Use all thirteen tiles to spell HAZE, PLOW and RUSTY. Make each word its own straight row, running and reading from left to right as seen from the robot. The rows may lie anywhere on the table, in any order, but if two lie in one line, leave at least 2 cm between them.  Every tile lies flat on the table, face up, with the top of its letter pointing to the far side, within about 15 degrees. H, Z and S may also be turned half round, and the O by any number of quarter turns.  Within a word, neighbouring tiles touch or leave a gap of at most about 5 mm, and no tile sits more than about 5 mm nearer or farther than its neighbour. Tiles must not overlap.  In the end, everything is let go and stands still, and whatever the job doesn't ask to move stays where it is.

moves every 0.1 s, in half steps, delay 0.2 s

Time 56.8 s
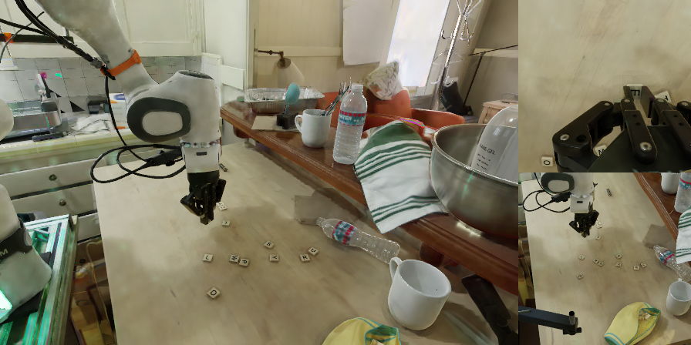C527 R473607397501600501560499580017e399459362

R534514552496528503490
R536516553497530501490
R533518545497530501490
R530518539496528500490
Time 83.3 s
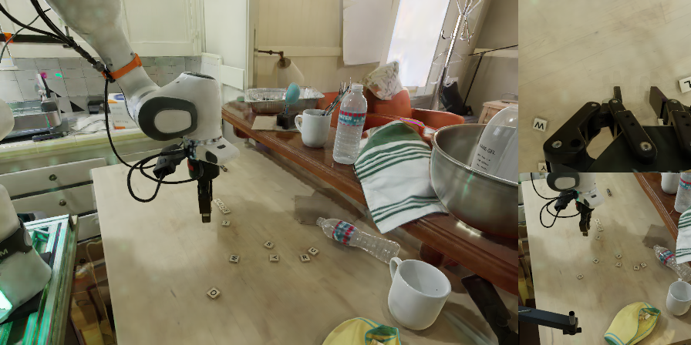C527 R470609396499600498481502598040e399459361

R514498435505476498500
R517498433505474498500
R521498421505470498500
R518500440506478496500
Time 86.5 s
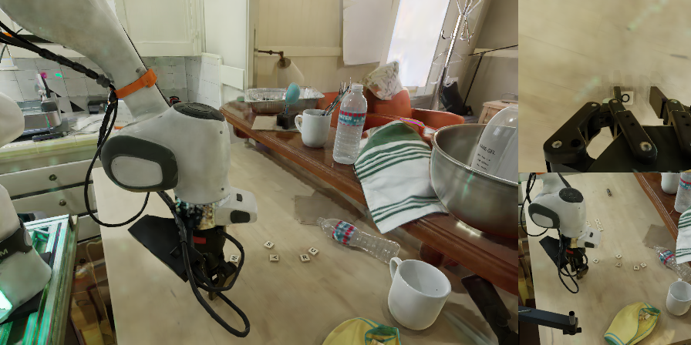C527 R478612345498600499424499565040e404460350

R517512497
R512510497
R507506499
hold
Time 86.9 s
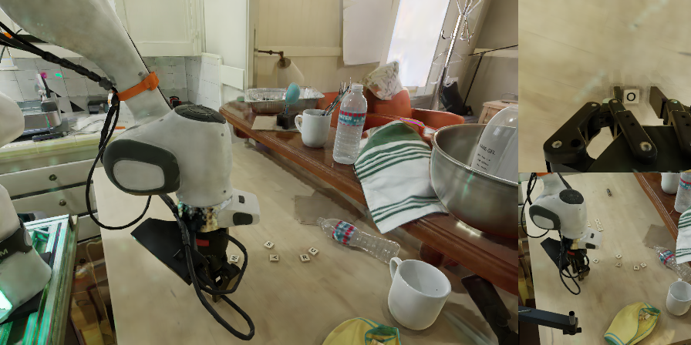C527 R481614345500600499423500564040e406460349

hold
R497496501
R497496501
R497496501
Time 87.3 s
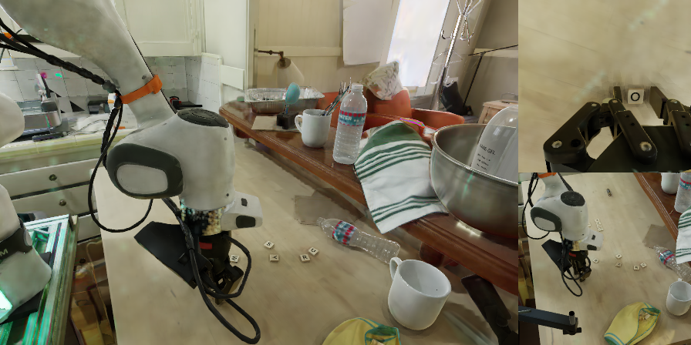C527 R481614345500600500423500564040e407461349

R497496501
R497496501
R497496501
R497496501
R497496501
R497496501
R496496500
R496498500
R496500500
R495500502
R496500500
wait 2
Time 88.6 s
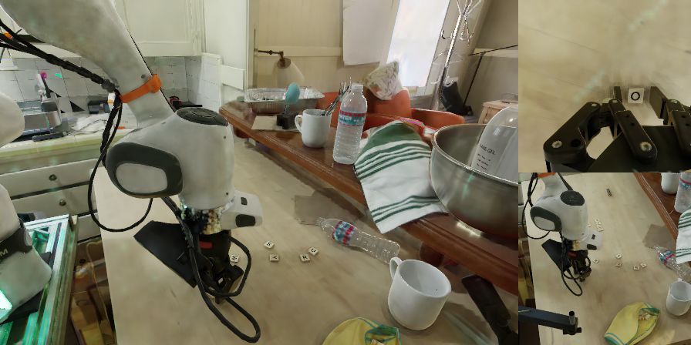C527 R481614345500600499423500564040e407461349

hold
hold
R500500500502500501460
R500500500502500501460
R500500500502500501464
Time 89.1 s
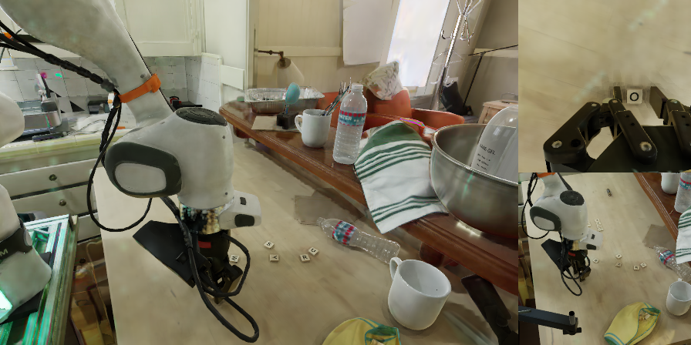C527 R481614344500600499423500564036e407461349

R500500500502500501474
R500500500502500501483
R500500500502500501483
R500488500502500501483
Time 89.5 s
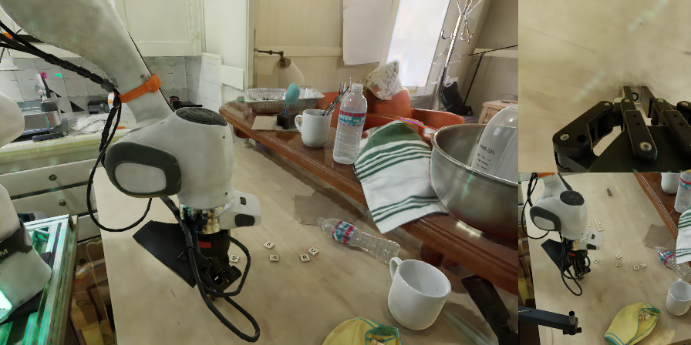C527 R481614344500600499423500563017e406461349

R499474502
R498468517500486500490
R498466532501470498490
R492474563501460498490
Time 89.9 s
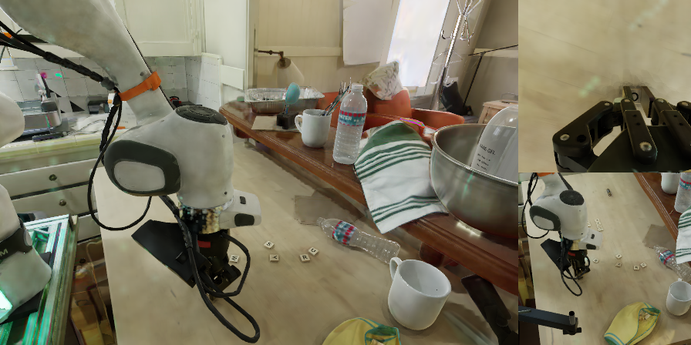C527 R481612344499600500422500562017e405460350

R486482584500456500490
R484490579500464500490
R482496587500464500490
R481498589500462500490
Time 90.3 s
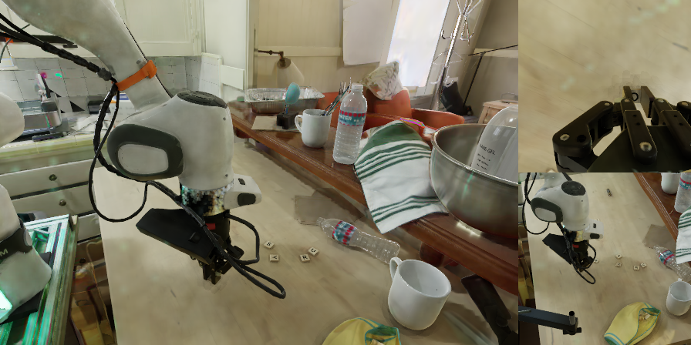C527 R480609353500600500411500545017e401459352

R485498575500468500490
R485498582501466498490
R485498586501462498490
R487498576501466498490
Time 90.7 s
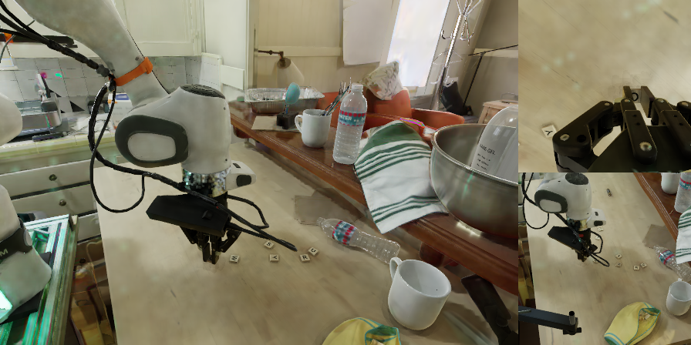C527 R477609366499600500403499526017e400458355

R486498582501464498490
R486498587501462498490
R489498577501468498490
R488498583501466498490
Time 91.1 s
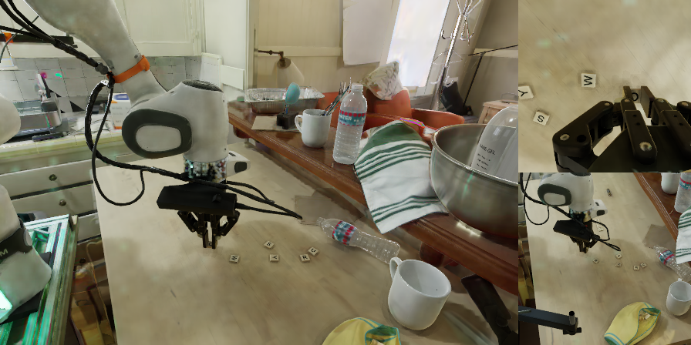C527 R475609376499600500400499509017e399458357

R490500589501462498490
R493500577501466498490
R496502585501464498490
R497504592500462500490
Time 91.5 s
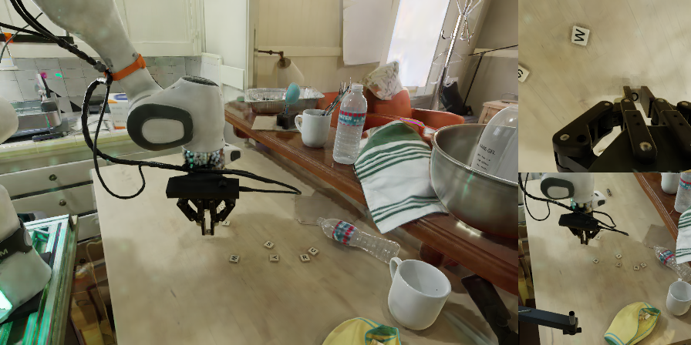C527 R472608389500600500401500490017e399458360

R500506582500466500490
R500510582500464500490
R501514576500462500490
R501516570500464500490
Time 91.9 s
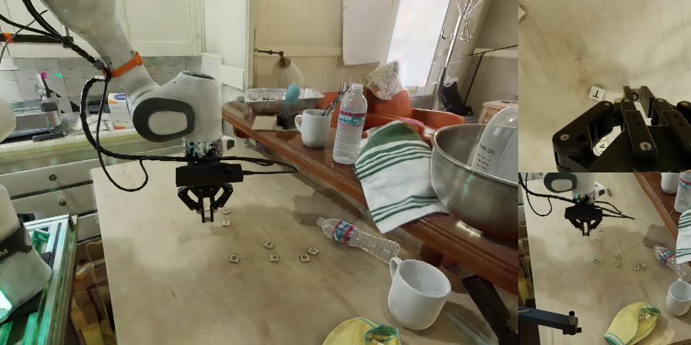C527 R470608398500600500403500475017e399459362

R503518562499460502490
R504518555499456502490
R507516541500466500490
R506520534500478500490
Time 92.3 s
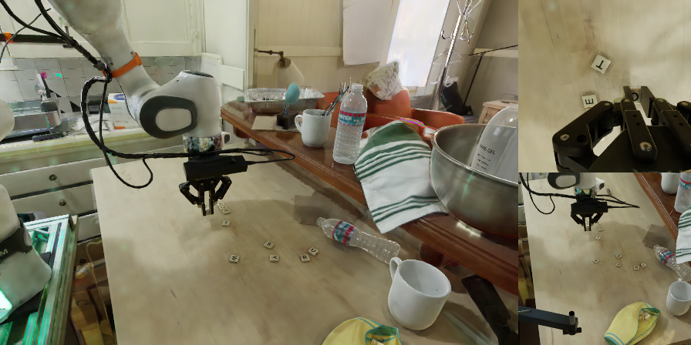C527 R469609406500600500410500457017e401459363

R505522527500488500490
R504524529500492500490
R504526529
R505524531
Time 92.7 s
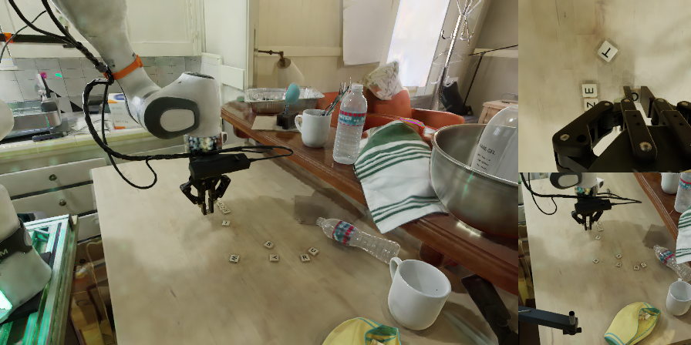C527 R468610408500600499414499449017e403460364

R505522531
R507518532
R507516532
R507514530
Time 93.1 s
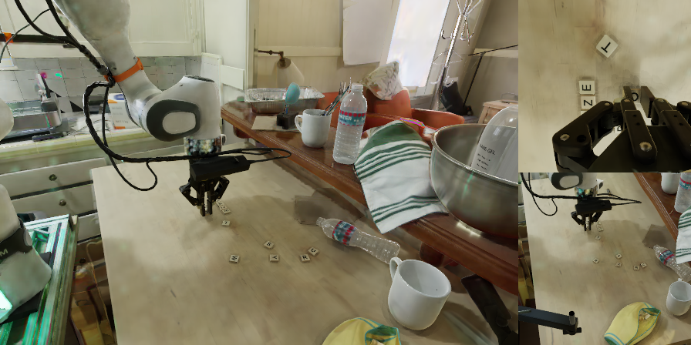C527 R467612409498600499415498447017e404461364

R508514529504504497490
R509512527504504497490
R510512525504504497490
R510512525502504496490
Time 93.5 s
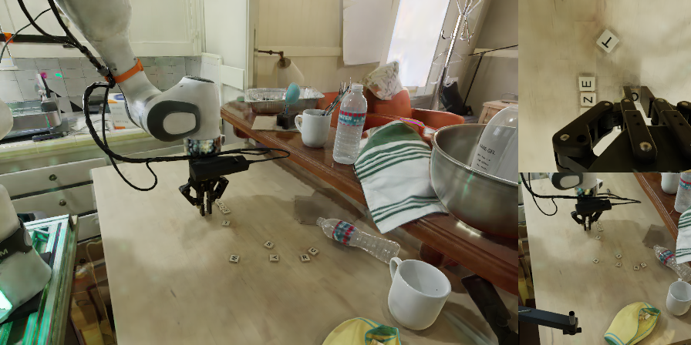C527 R467612410498600499415498447017e405461365

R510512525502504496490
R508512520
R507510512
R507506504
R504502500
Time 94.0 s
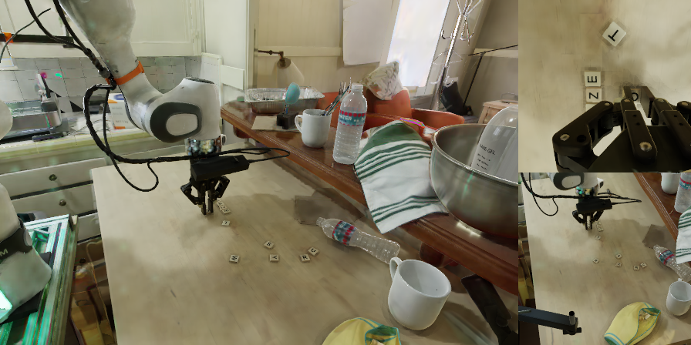C527 R468614413500600500415499448017e407462365

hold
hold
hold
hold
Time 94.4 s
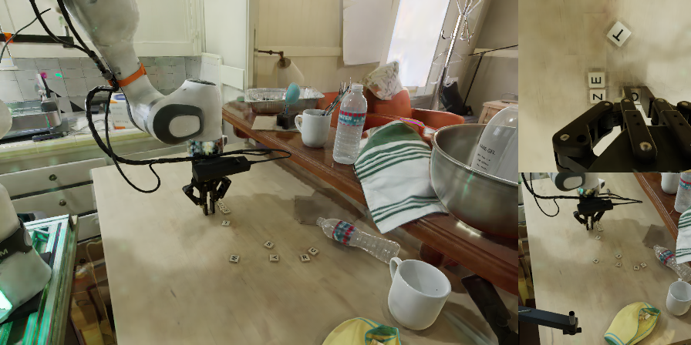C527 R468614413500600500414500448017e408462365

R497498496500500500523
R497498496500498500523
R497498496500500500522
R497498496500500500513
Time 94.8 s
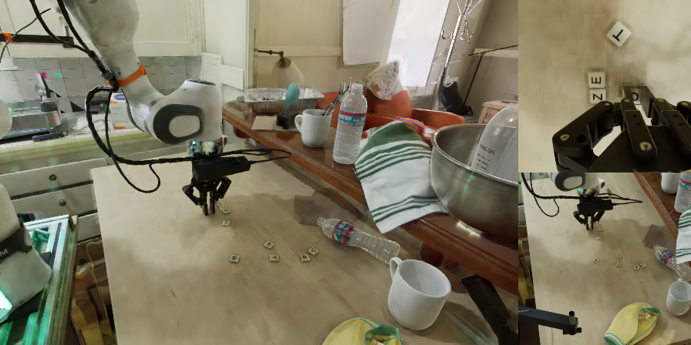C527 R468614413500600500414500448026e408462365

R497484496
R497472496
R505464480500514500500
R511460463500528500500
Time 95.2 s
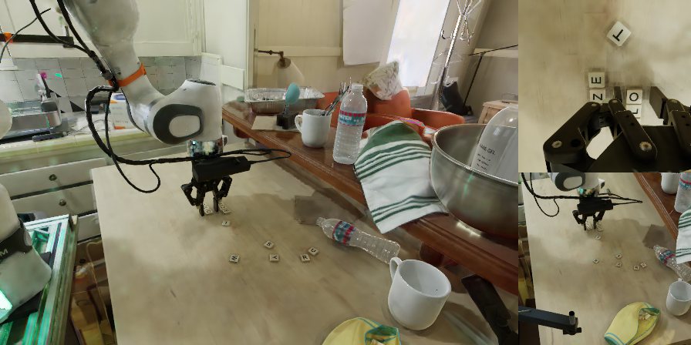C527 R469614413500600500414500448040e407462365

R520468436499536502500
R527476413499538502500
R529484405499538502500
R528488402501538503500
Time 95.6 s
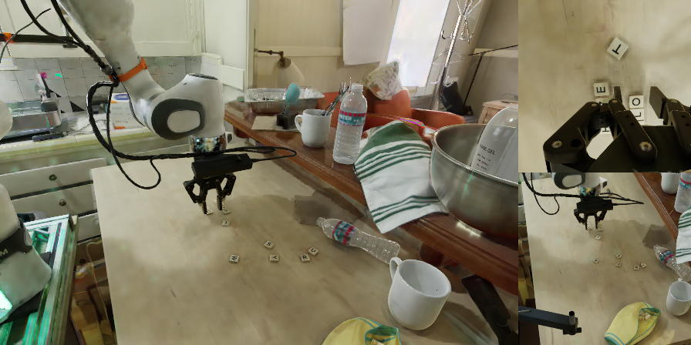C527 R474610406501600500407501462040e405461363

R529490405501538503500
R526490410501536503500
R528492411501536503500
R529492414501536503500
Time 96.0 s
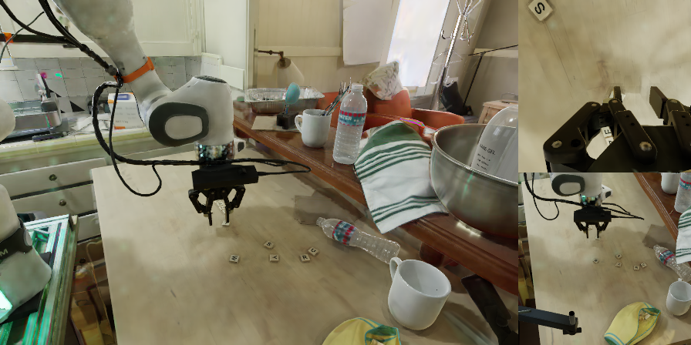C527 R480610391501600500402501479040e405461360

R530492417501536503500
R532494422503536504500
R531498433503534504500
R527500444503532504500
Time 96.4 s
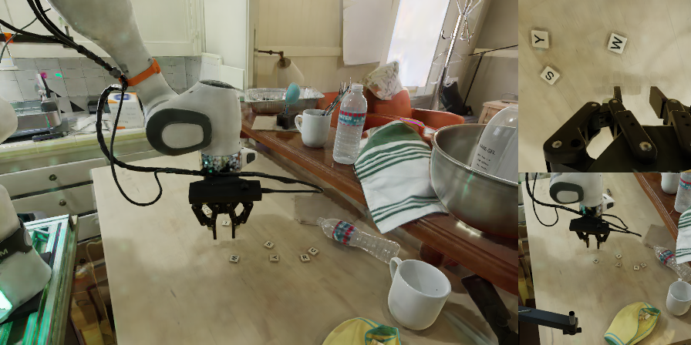C527 R485609378502600499400502495040e406461357

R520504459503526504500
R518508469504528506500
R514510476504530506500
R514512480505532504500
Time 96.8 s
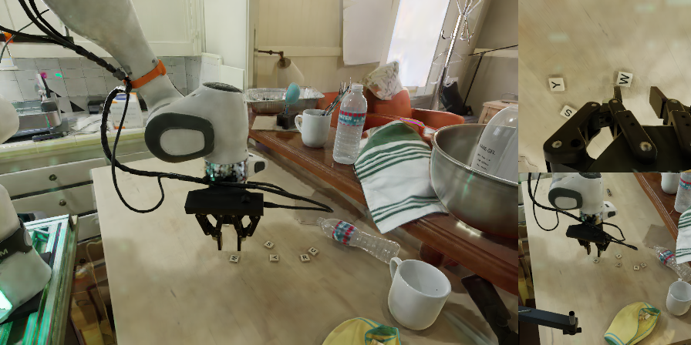C527 R488609371502600499400502507040e407461356

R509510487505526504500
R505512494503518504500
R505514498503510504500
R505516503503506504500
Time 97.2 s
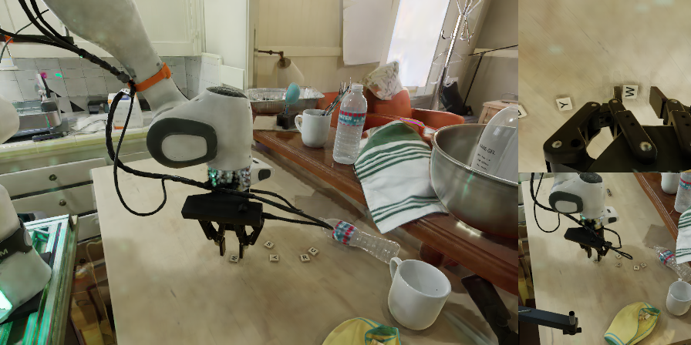C527 R489611368501600499402502519040e409462355

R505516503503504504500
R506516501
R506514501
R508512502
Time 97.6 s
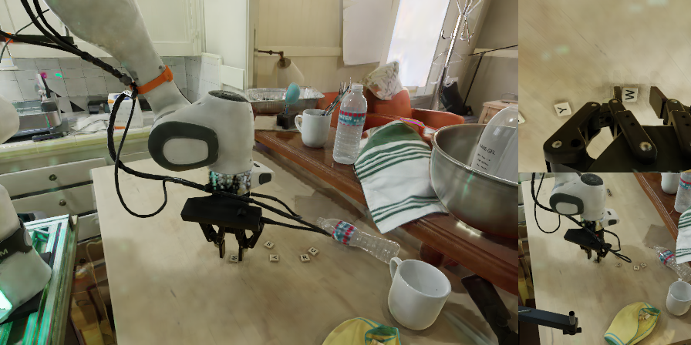C527 R488612368500600499402500520040e410462355

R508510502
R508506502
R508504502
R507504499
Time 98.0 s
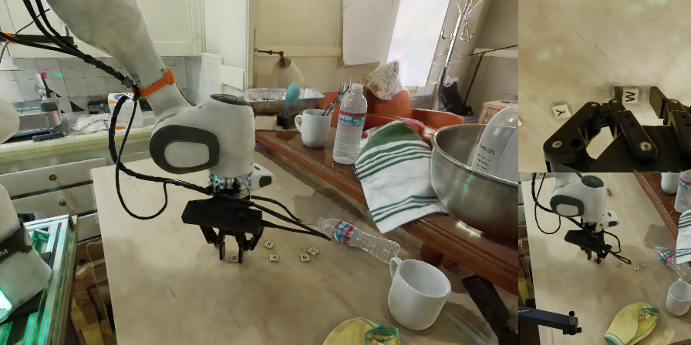C527 R488614368500600499402500520040e412463355

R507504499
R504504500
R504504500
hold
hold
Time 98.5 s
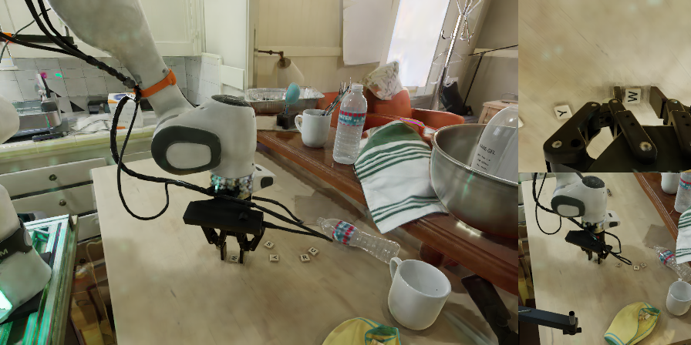C527 R489614368500600499402500521040e412463354

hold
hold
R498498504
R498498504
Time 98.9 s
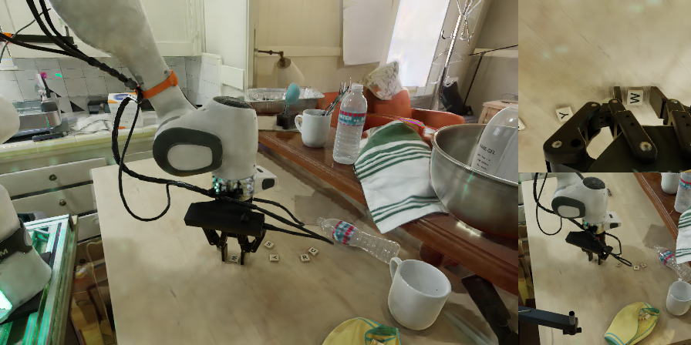C527 R490614368500600500402500521040e413464354

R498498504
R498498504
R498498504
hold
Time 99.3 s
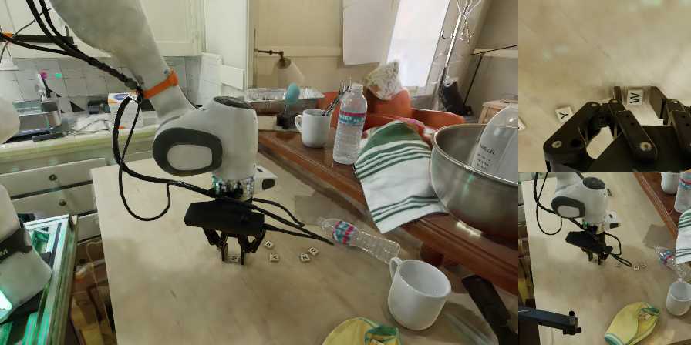C527 R490614368500600500402500522040e413463354

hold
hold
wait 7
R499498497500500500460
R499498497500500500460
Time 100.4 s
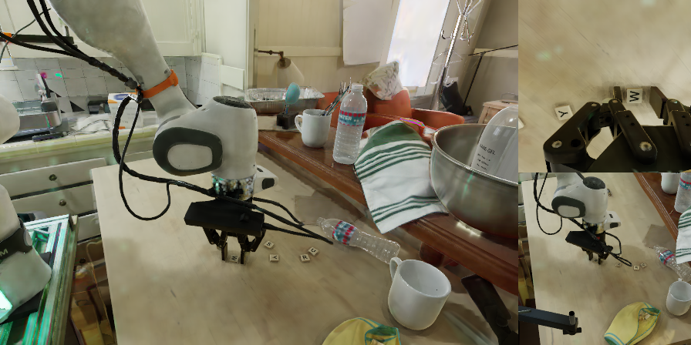C527 R490614368500600500402500522038e413463354

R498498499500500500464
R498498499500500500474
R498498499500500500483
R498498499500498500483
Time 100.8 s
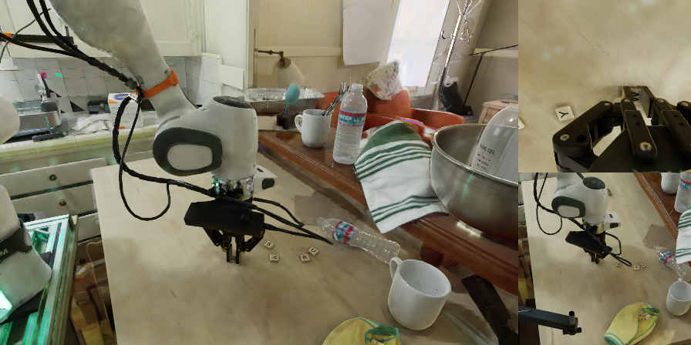C527 R490614368500600500402500522017e413463354

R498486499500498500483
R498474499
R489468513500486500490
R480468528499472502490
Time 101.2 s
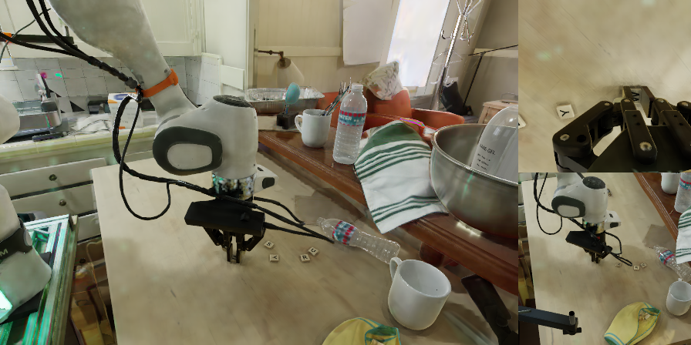C527 R490613368501600501402500520017e411463355

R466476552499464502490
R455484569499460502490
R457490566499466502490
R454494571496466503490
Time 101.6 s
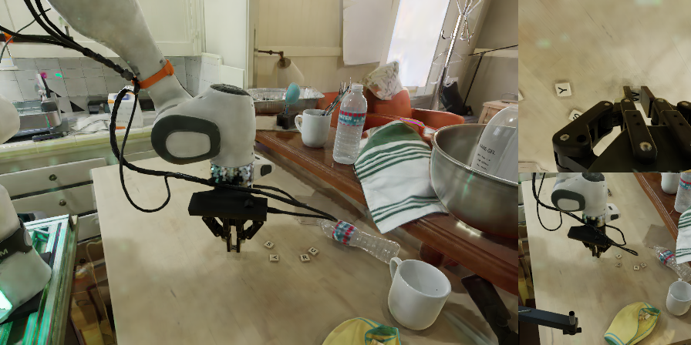C527 R487609376501600501400501503017e408461356

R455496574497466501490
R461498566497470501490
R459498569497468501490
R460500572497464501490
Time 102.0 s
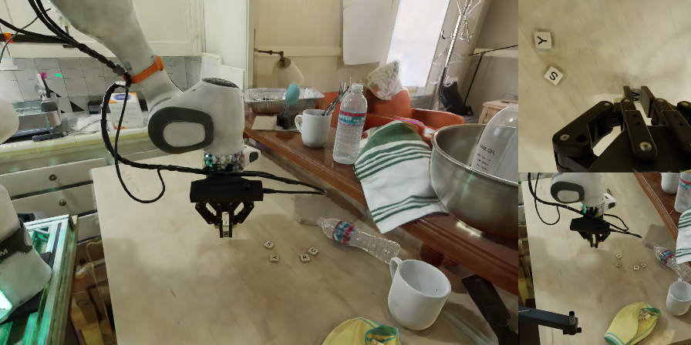C527 R482609386500600501401501488017e405460358

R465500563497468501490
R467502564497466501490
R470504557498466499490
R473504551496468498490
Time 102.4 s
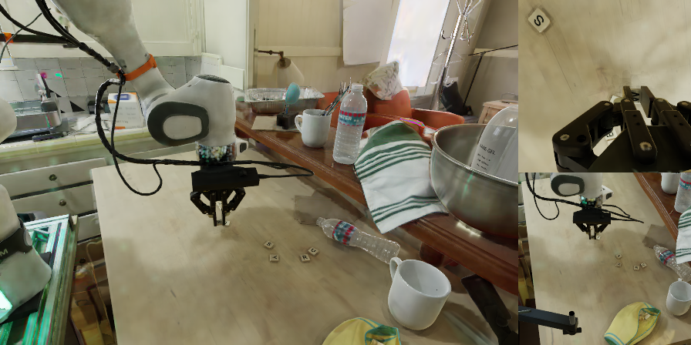C527 R477609397500600501404500472017e404460361

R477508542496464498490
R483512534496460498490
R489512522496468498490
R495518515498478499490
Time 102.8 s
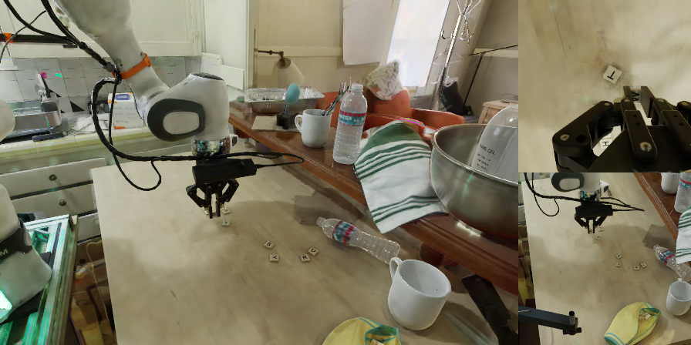C527 R473609404500600501410500456017e404460362

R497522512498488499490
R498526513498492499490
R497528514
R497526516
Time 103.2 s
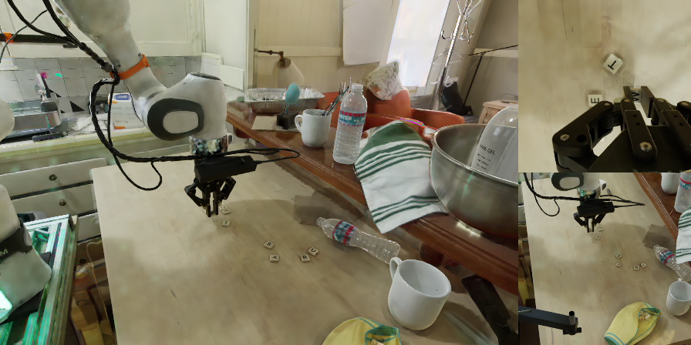C527 R472610405499600501414500449017e404460363

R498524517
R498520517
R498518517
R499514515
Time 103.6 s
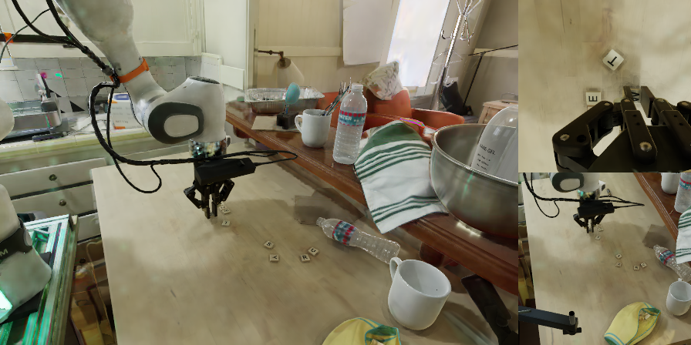C527 R471612406499600501415500447017e406461363

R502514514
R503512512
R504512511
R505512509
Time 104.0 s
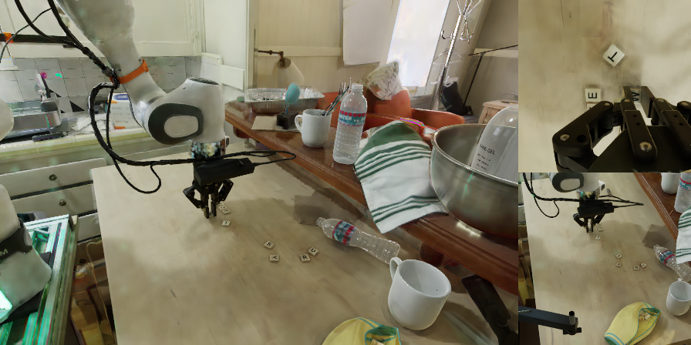C527 R470612407499600501415500447017e406461364

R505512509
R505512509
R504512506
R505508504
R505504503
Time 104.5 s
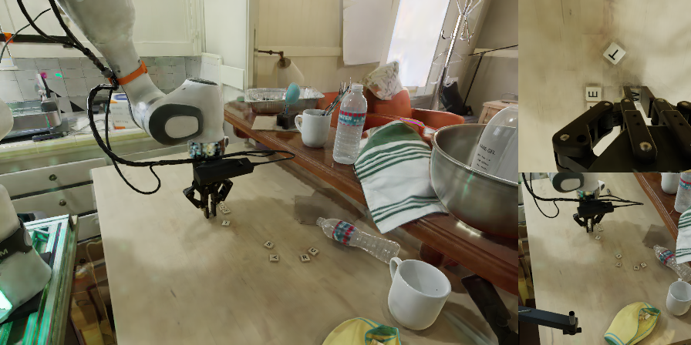C527 R470614408500600500415500447017e407462364

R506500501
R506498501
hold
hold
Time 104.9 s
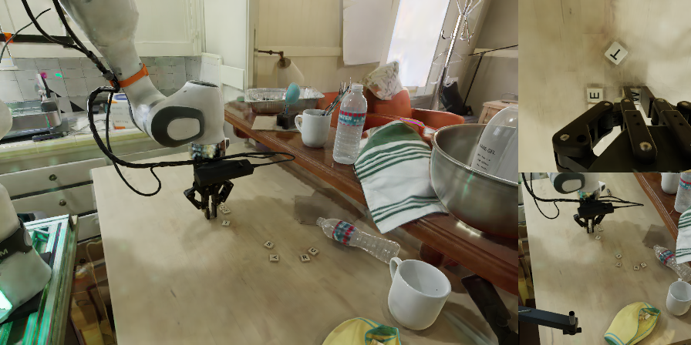C527 R471614408500600500415500448017e408462364

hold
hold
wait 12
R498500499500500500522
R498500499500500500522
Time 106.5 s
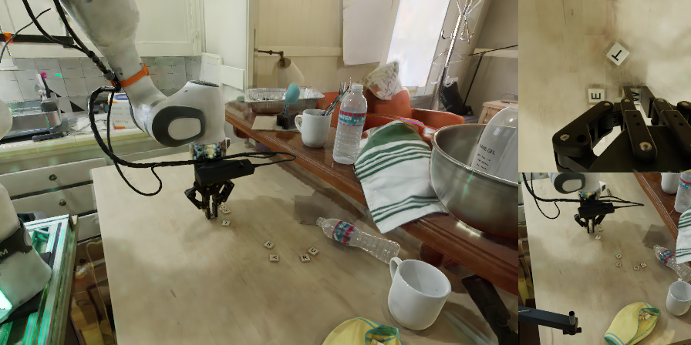C527 R471614408500600500415500448017e408462364

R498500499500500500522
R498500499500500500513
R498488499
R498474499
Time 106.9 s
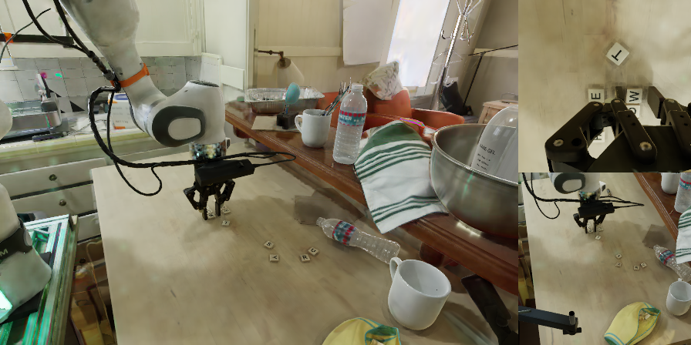C527 R471614408500600500415500448040e408462364

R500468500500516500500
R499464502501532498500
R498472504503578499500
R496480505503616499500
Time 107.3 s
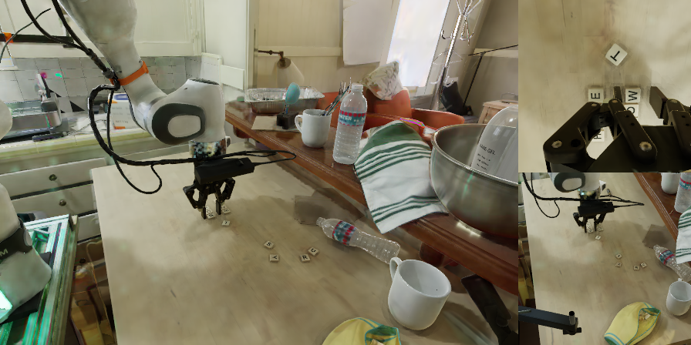C527 R471612408500600499412500452040e406461364

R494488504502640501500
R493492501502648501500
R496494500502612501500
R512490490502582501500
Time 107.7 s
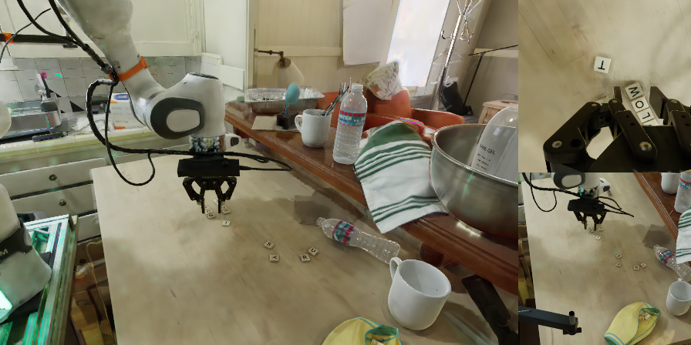C527 R471610408500600499402501519040e404461364

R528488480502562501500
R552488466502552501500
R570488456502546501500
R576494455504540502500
